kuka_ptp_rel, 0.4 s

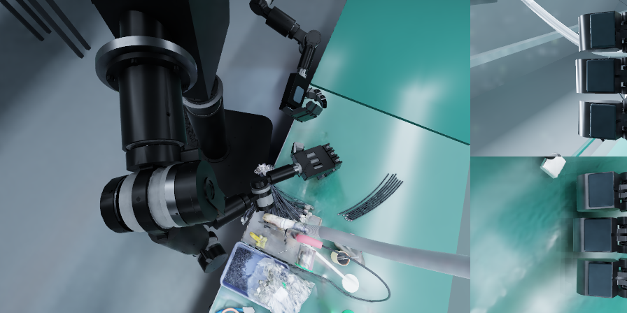R joints 103 -66 -126 -64 55 -18 -38, 452 -120 7, -3 -8 -100, -99 11 2, 25, tips -111 -68 128, -98 -97 125, -74 -116 126, -52 -135 119. L joints -85 -66 -86 81 -86 -74 48, 448 60 154, 78 -36 52, -49 -86 15, 24, tips -112 70 128, -97 97 125, -74 117 125, -50 134 117. Torso joints 42. Base. Camera 196 -453 920, -6 31 -95, 98 19 0

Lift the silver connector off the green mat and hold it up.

R: PTP_REL {A1 0.60, A2 0.07, A3 -0.23, A4 0.38, A5 0.00, A6 0.15, A7 0.36}
R: GRIP(24.1)
L: GRIP(22.9)
